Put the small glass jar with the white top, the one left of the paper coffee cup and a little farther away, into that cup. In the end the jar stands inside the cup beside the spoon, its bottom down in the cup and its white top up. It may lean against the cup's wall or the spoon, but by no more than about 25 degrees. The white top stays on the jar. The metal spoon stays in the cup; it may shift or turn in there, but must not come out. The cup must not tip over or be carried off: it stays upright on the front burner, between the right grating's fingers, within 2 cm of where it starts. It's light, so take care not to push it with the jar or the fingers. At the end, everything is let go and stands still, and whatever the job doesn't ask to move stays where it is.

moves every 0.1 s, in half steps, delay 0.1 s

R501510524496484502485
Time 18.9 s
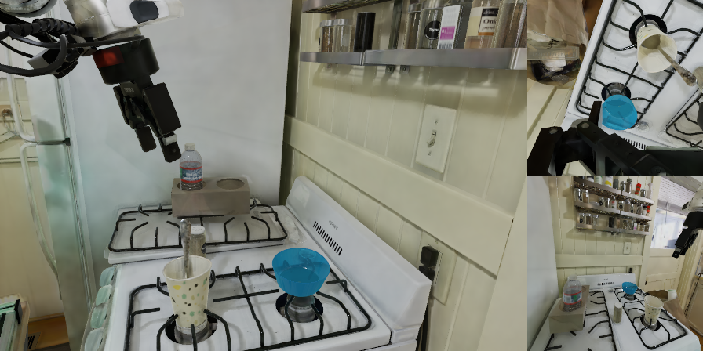C519 R465539374525596510439508579087e339479316

R500518548494468504485
R500530572492460506487
R505538586492458506500
R511542592492460506500
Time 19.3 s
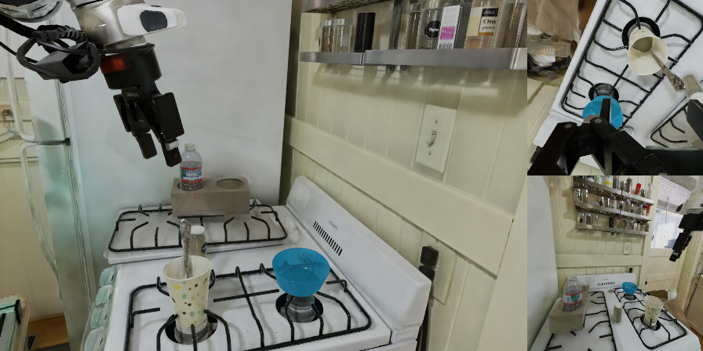C519 R463543381522597510427509568072e344477315

R514530570494470504500
R514532570496472504500
R512534574496470504500
R511540586496466506500
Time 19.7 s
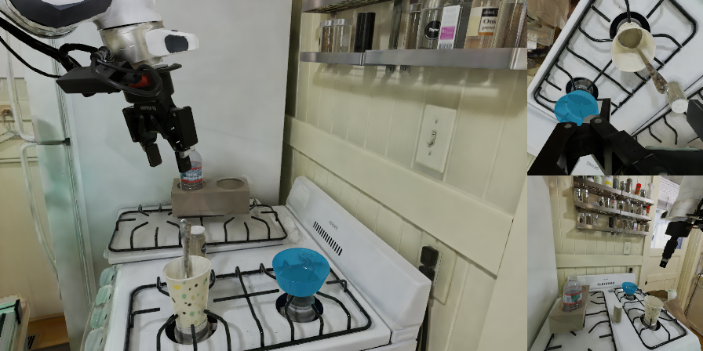C519 R463549391518598509418510556072e353472317

R508530570498472504500
R510536572498472504500
R510540574496470504500
R509548582496466506500
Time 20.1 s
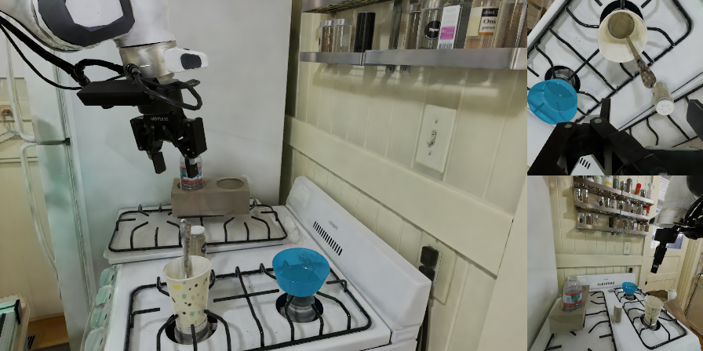C519 R463555401515599508411510544072e361468322

R508536568498474506500
R510542570498472506500
R512546572498470504500
R511554580496466506500
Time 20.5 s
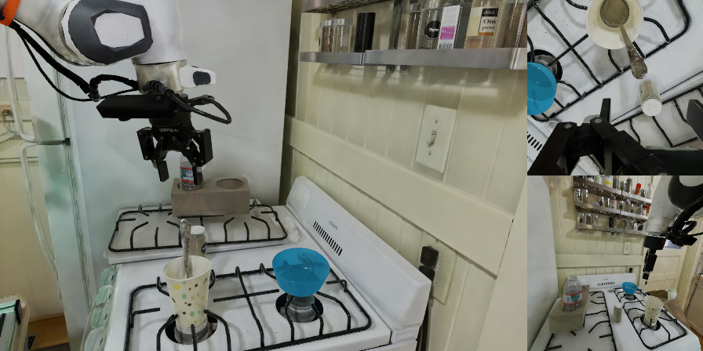C519 R463562410511599507405508531072e370465328

R510542564498474504500
R510548566498472506500
R510552568498470506500
R508560576496466506500
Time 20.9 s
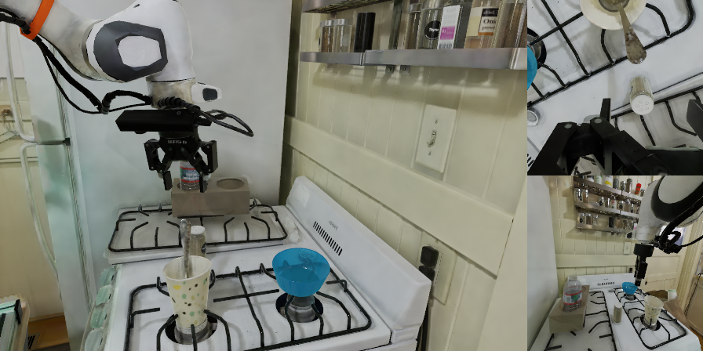C519 R463570418508600505402507517072e378463336

R510548562498474504500
R510554560498472504500
R510556556498472504500
R510556554498472504500
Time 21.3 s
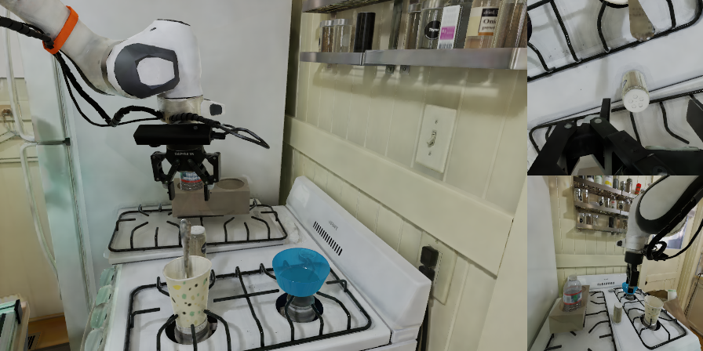C519 R464579425505600503400505503072e385463344

R508552552500476504500
R507538542500482504500
R507532534502482504500
R507526526502482504500
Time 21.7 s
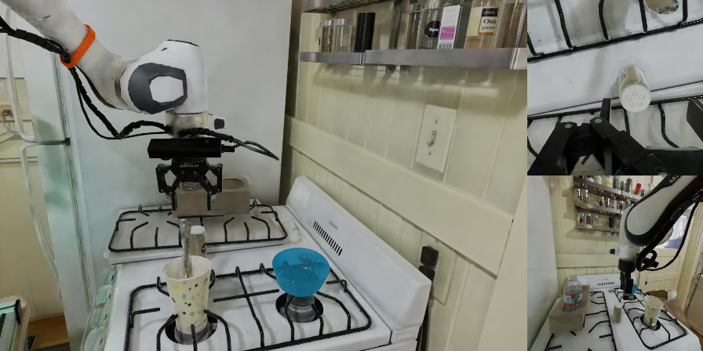C519 R464586430503600500400503492072e391464351

R507522522502482504500
R505520520502482504500
R505518520502484502500
R505516520502486502500
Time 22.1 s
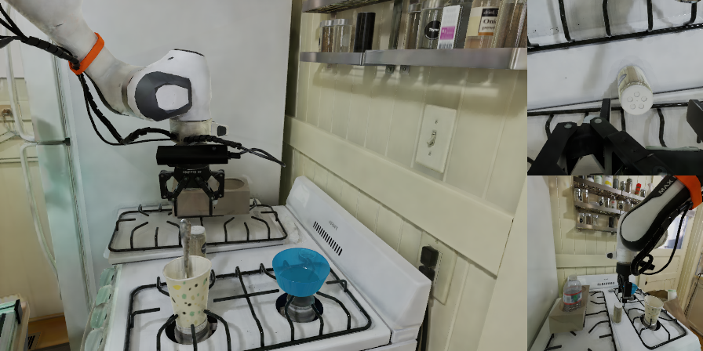C519 R464590431501600499401501484072e394465354

R505516520502486502500
R505514520502488502500
R505510518504490502500
R505504516504494502500
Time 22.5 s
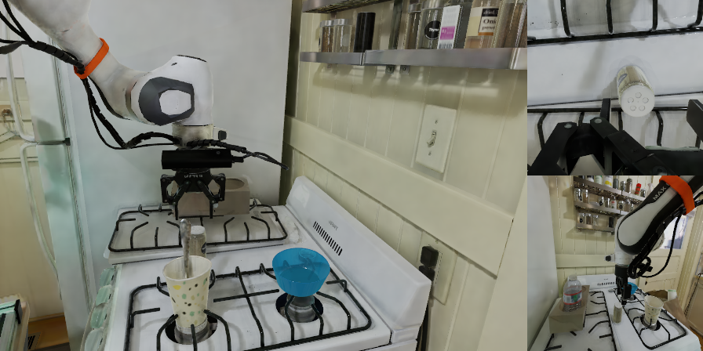C519 R464592432500600498402500479072e395465356

R504500514504496500500
R502498514
R502496512
R502496512
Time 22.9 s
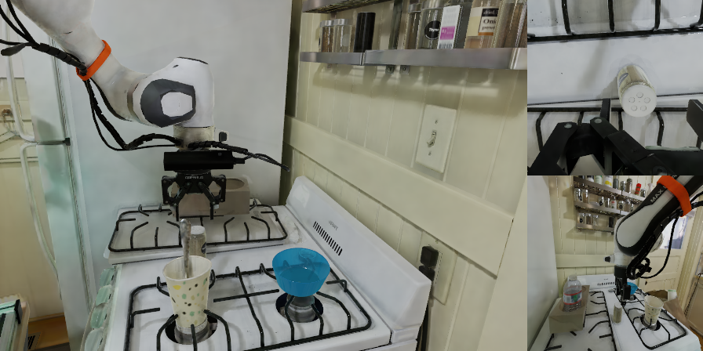C519 R464593432500600498402500478072e395466357

R502498510
R502498506
hold
hold
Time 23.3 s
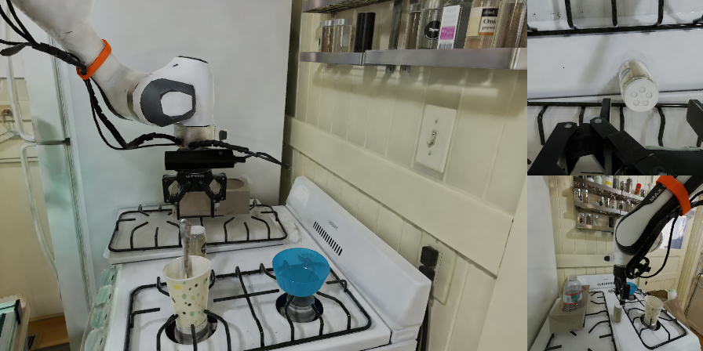C519 R464592433501600500403500477072e395466357

hold
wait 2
R502520502
R502534504
R502538504
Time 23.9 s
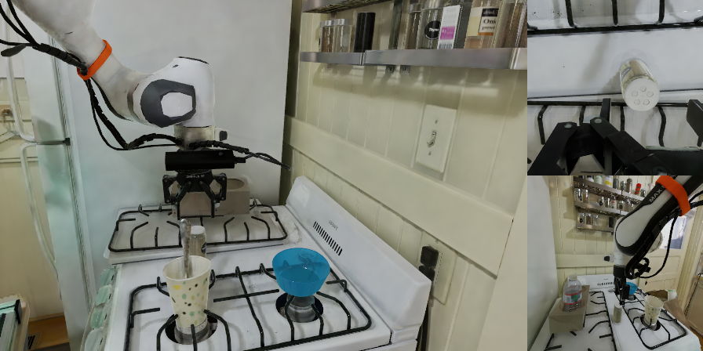C519 R465593434501600500403501477072e396466358

R500542502
R500538500
R500532498
R498526498
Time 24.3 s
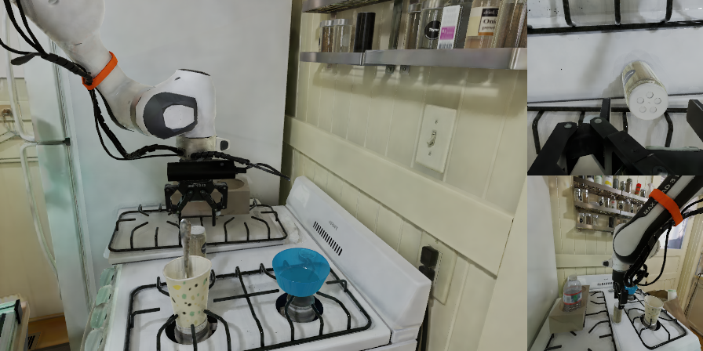C519 R465599434500600500403500477072e399467361

R498522496
R498518496
R496518496
R496520494
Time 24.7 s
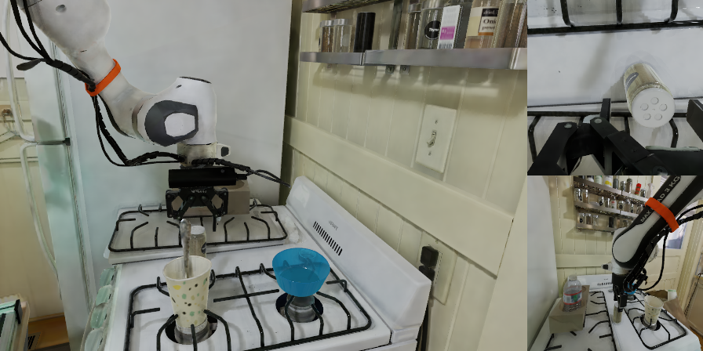C519 R465602435500600500403500478072e400468363

R496516494
R496512494500500500486
R494506494500500500486
R494502494500500500488
